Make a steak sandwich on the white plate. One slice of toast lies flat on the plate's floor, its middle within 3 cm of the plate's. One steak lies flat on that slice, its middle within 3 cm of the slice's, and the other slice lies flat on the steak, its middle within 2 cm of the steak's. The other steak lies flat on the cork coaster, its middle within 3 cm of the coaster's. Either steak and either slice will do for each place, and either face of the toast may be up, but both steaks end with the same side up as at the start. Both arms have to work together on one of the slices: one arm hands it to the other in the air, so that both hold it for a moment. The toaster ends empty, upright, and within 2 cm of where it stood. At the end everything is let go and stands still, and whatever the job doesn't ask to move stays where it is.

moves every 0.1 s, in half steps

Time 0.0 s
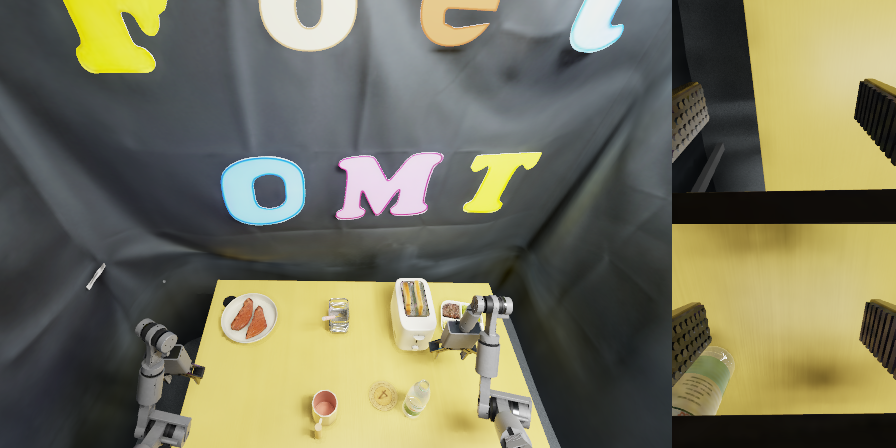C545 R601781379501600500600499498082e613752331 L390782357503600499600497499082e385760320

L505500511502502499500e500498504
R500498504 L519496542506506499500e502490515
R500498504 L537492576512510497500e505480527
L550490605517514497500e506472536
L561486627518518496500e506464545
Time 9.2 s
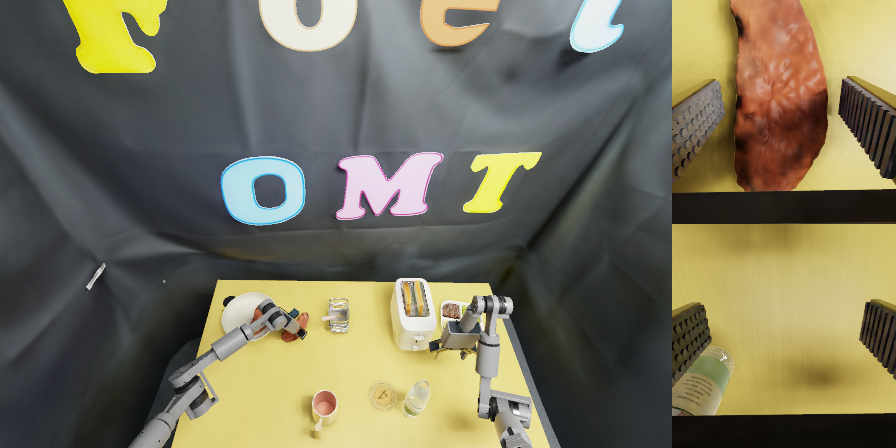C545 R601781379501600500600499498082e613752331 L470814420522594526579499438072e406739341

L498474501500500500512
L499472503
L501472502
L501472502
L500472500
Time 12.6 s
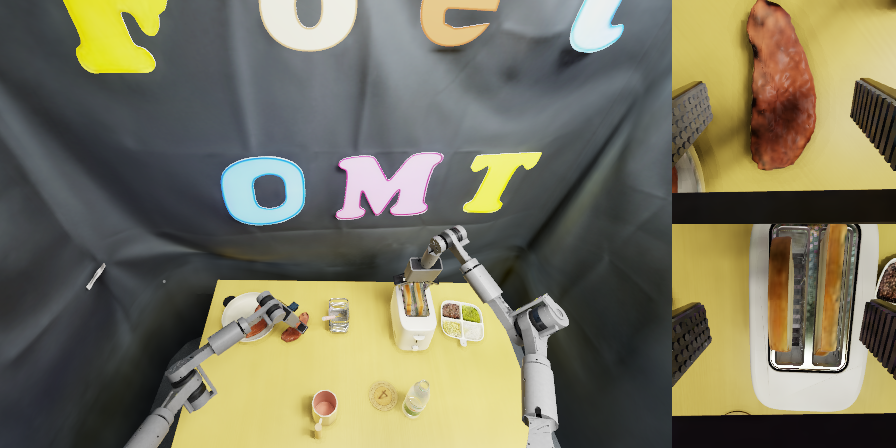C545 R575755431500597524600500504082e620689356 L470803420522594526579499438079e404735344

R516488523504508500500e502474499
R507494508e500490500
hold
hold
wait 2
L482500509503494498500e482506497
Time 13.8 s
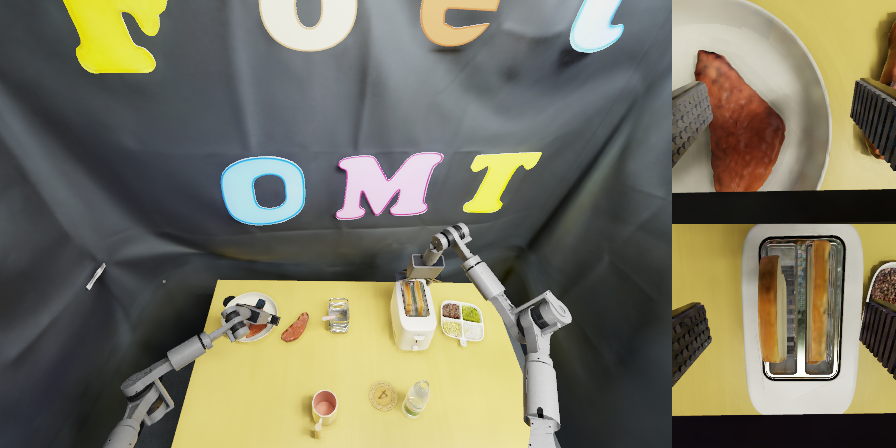C545 R576754433501597525600499501082e621686356 L439803428518586548594499466079e376740336

L425508485509486495500e422504463
L469506491e470500485
L495500499
hold
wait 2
R496508498500500500493 L501508502
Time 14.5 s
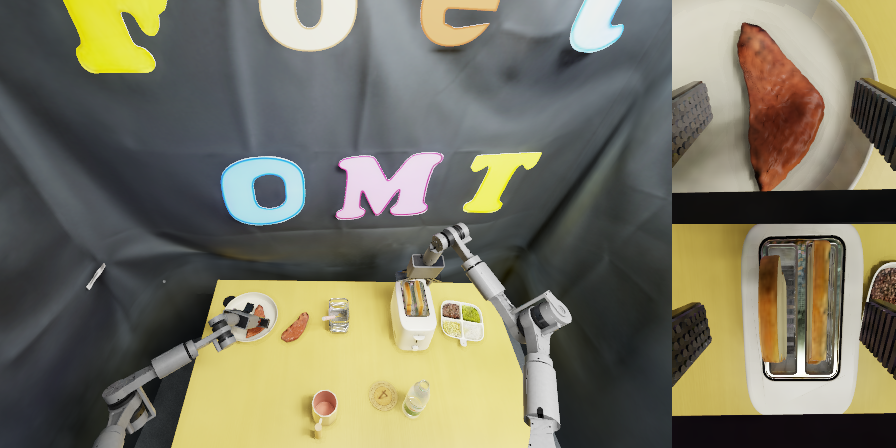C545 R576754433501597525600499501082e621687356 L432804426517584551595499469079e367741332

R491516494500498500493 L502516503
R490522492500498500486 L502518503500498500500
R491522494500500500486 L504518502
R495522496500500500486 L503518501500498500496
R499522498500500500486 L500518500
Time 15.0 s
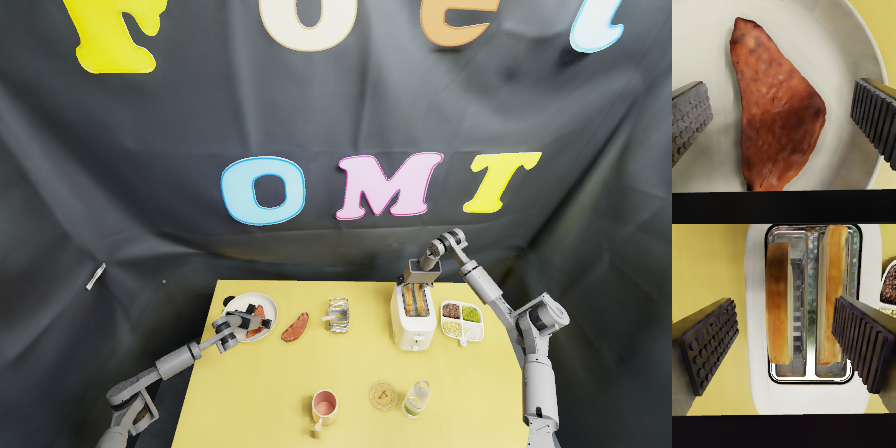C545 R574759432500597525600500501055e621689355 L433808427517584552596499471077e369742332

R502524499500500500486 L500518500
R500524500500500500486 L500518500
R500524500497500499490 L500516500
R500524500 L499516498
R500520500 L499514498
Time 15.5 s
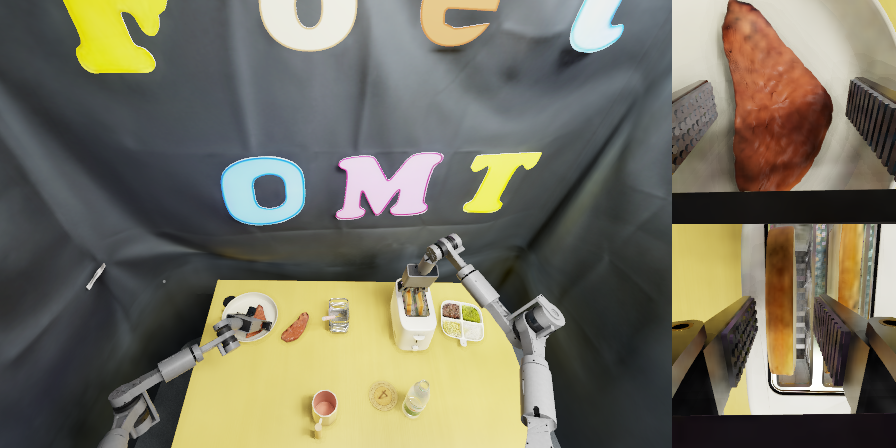C545 R574765432500597524600500501034e621692355 L433812427517584552596499471075e369744331

R501518497 L500514500
R501510497500500500493 L500508500500500500493
R500504500500500500493 L500502500500500500493
R500500500500500500486 L500500500500500500486
R500500500500500500486 L500500500500500500486
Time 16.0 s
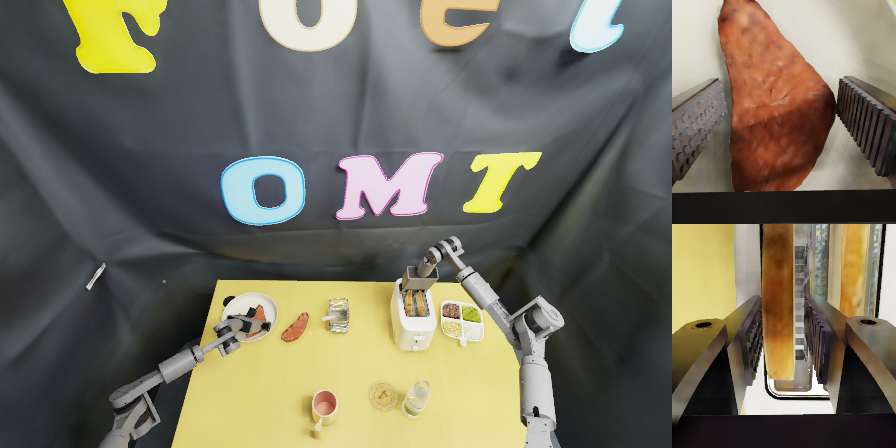C545 R574768432500597524600500501019e621694355 L433814427517584552596499471065e370744330

R500500500502500499487 L500500500500500500486
R500500500500500500494 L500500500500500500486
L500500500500500500493
L500500500500500500493
L500500500500500500493
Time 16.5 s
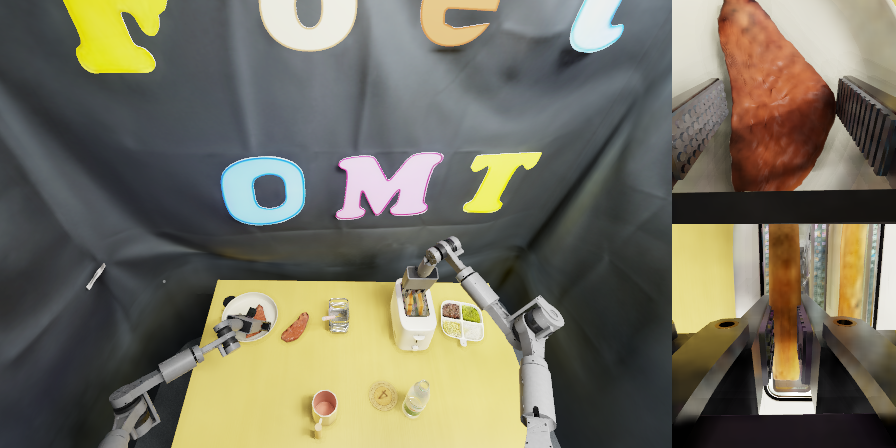C545 R575768432500597524600499501011e621693355 L433814427517584552596499471065e370744330

R500488500 L500494500
R500476500 L500486500
R500472500 L500484500
R501472502 L500484500
R499472503 L500484500
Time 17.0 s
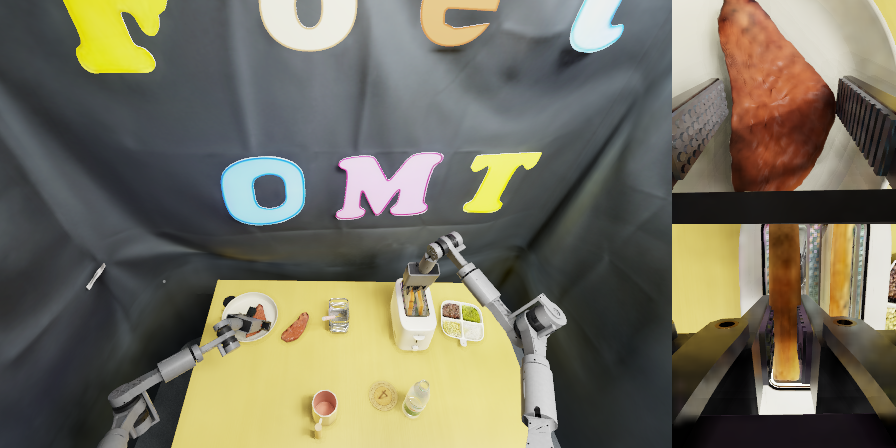C545 R575762432501597525600499501011e621691355 L433811427517584552596499471065e369743331

R498472501 L500484500
R500470500 L501484502
R500474500 L501486502
R498476501 L500486500
R500474500 L500486500
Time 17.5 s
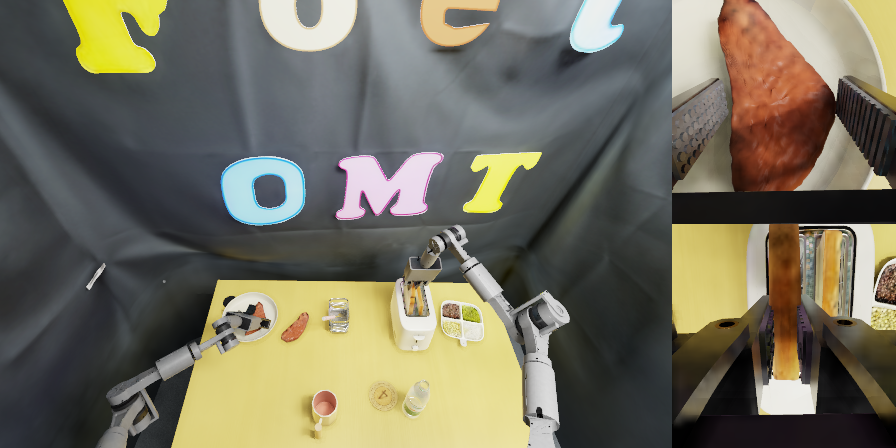C545 R574755432501597525600499501011e620687356 L433807427517584552596499470065e368742332

R500472500 L501486502
R501472502 L501484502
R499470503 L500484500
R498470501 L498484501
R498472501 L498484501
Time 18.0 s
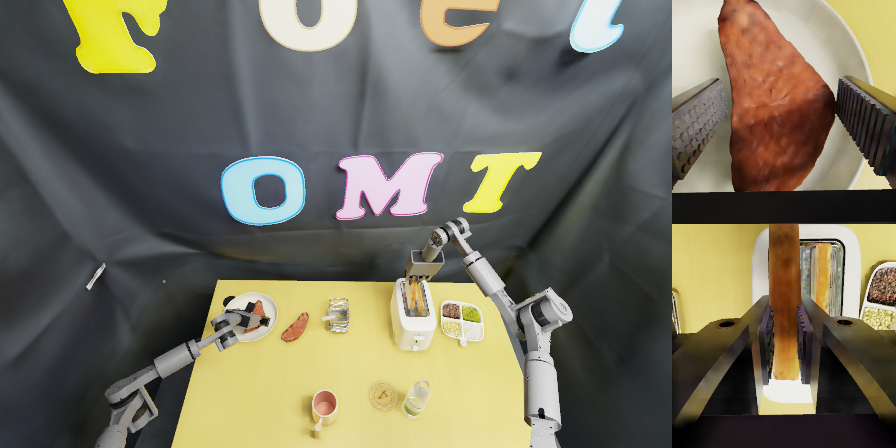C545 R574747432501597525600499501011e619683356 L433803427517584552596499470065e368741333

R500476500 L501486502
R500488500 L501492502
hold
hold
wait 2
L531490486500508500490e506496506
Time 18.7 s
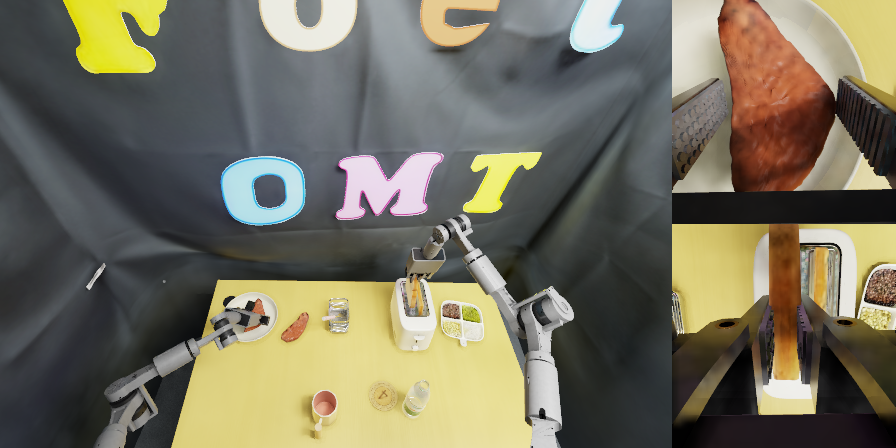C545 R575745432501597525600499501011e619681356 L434801427517584551595499470065e369739334

L607466449501524497490e520488518
L680440400502544496490e538480531
L709430352502556499490e549474538
L686438328501558502490e553470538
L637454340501552502490e545472531
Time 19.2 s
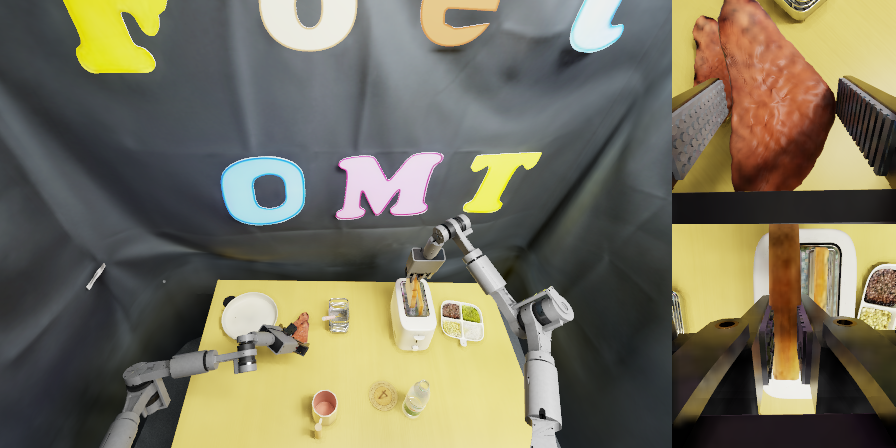C545 R575745432501597525600499501011e619681356 L480787392539583539573498432065e378734341

L574474394501532502490e528480518
L525490461501512502490e512492509
L506498494
hold
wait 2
L511506495498502501490e508500502
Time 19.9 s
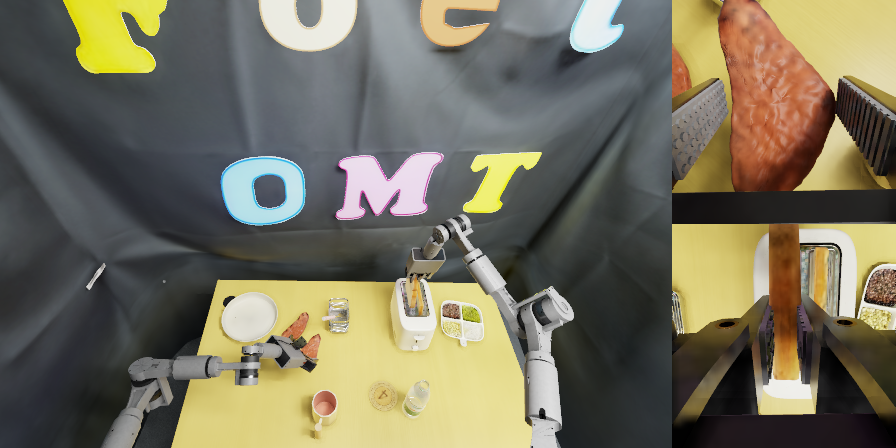C545 R575745432501597525600499501011e619681356 L486785383541584535566499425065e383732344

L544522485496510500490e532500506
L585540470494522501490e560498510
L616554455492530502490e587496512
L635558446492534502490e607492510
L644558440496536500490e618488505
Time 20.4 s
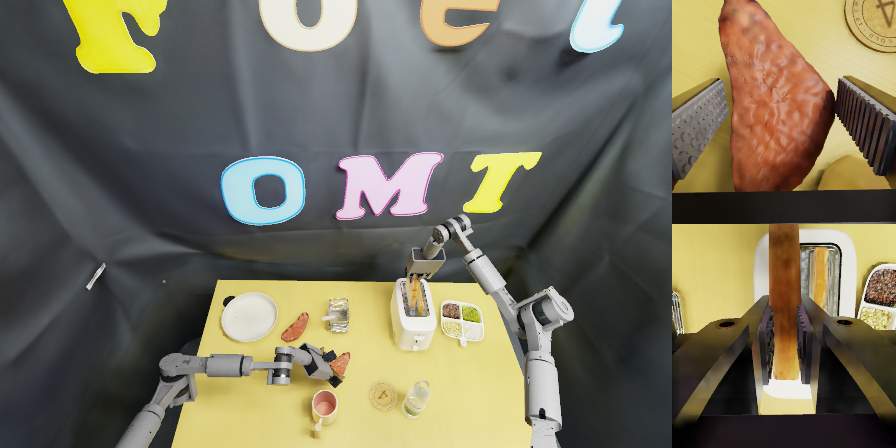C545 R575745432501597525600499501011e619681356 L513798372547586519546494411064e402731346

L645552442499534498490e620484497
L635544448502532499490e619482488
L619534458506528499490e609482483
L601524469510522497490e591482480
L577512477508516498490e568486482
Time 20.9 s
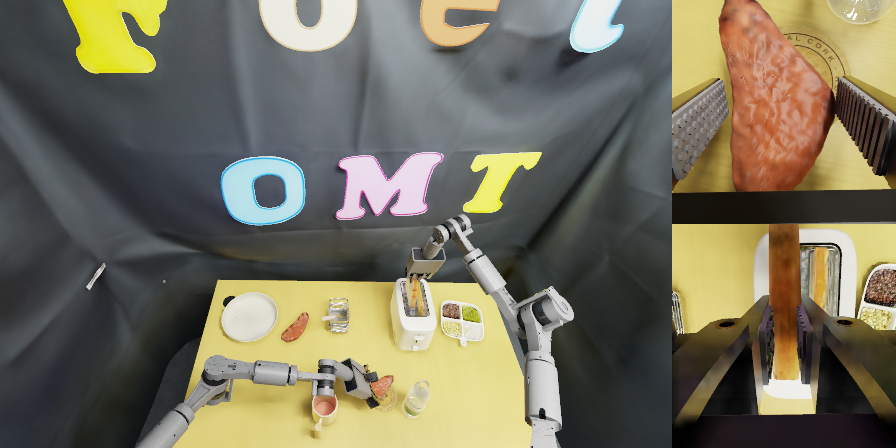C545 R575745432501597525600499501011e619681356 L546807361553584509521497402064e429727343

L545506489504508500490e541492487
L516502495e514498496
hold
hold
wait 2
L500510500
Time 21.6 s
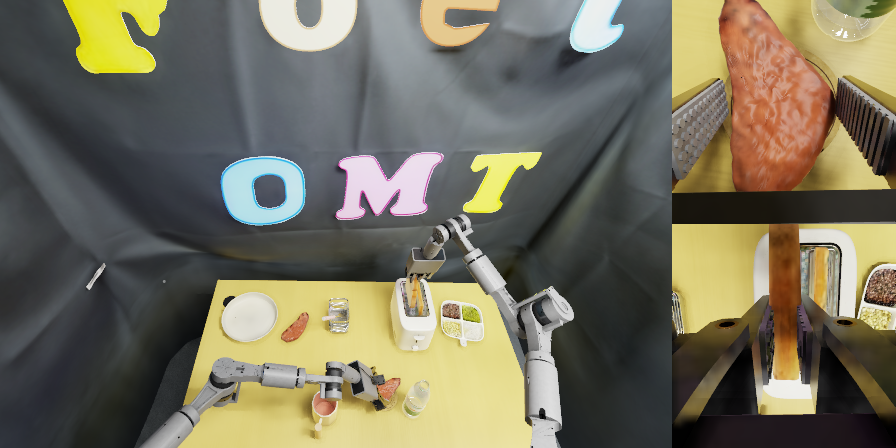C545 R575745432501597525600499501011e619681356 L550808360553584509519499402064e434726341

L500520500
L500522500
L501520497
L501518497e502492503
L500514500e503488505
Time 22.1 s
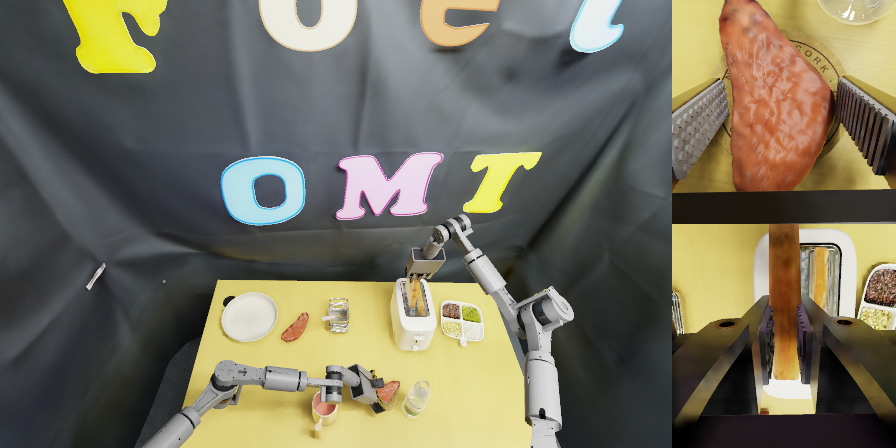C545 R575745432501597525600499501011e619681356 L550813359553584509519499402064e435727340

L497508502502502499514
L500502500500500500513
L500502500500500500511
hold
hold
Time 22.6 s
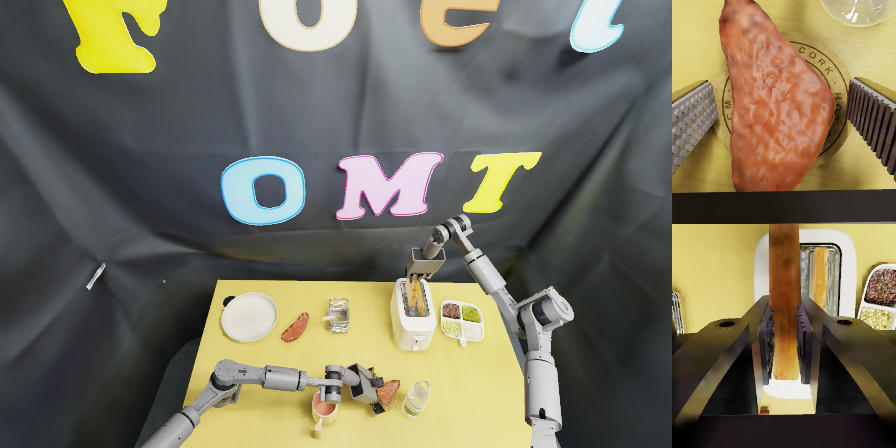C545 R575745432501597525600499501011e619681356 L550813360554584509518499402075e435726341

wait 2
L500488500500500500506
L500476500500500500506
L500472500500500500505
L500472500e500468516
L501472502e500464516
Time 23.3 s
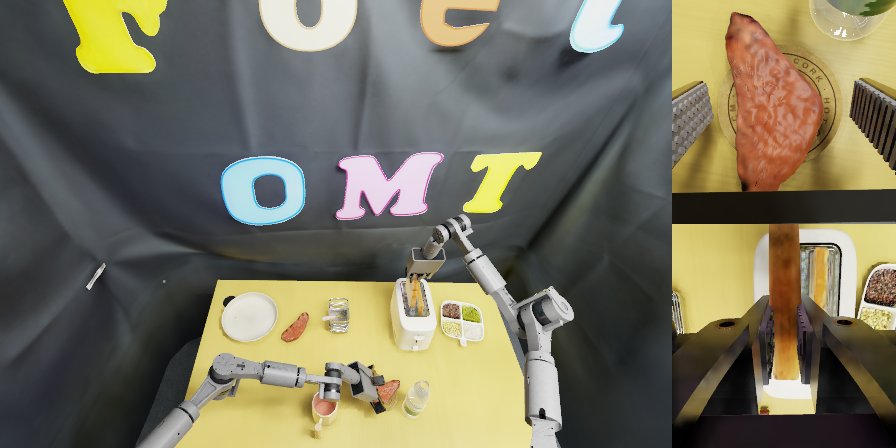C545 R575745432501597525600499501011e619681356 L550807360554584509518499402078e434722343

L499472505
L499478503
L500490500
hold
hold
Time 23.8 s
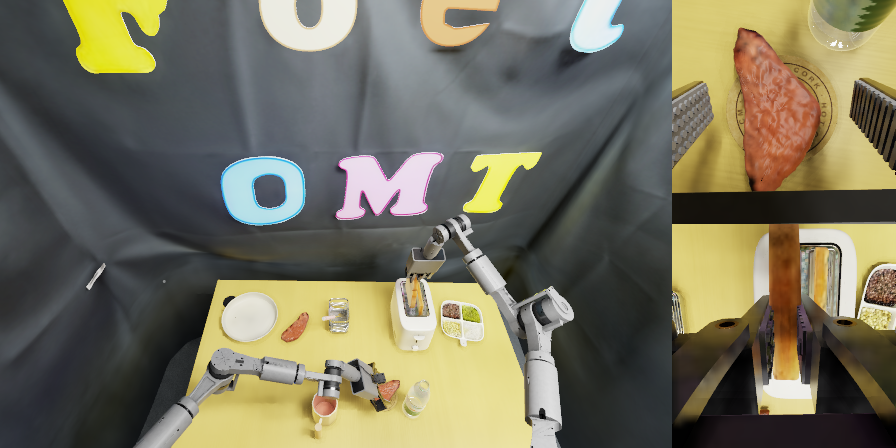C545 R575745432501597525600499501011e619681356 L550804360554584509518499402078e434719345

hold
L496500505501498502500e500498500
L483494515506496506500e496494505
L467484530511494510500e487490510
L454474547516488511500e481486514
L445458564522482510500e475482517
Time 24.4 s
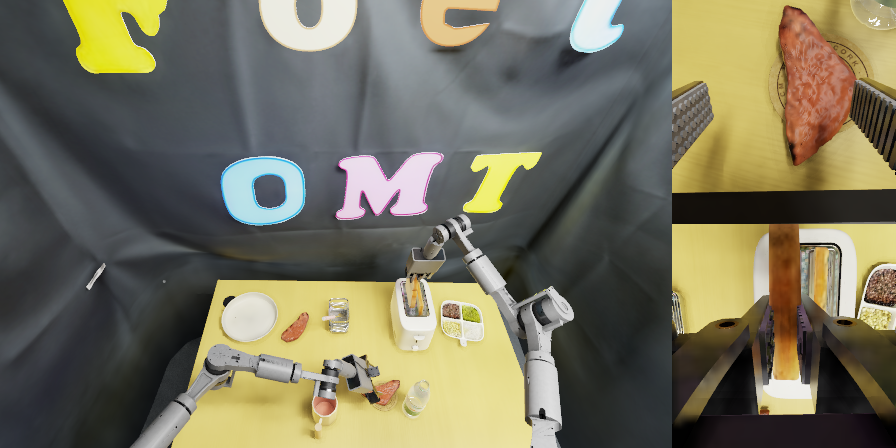C545 R575745432501597525600499501011e619681356 L541800368546586522526510404078e431716347

L438436580529480508500e472478519
L435412593535474504500e469474519
L438390598538470498500e468474520
L442368596541468491500e466472518
L442348589542466481500e466472518
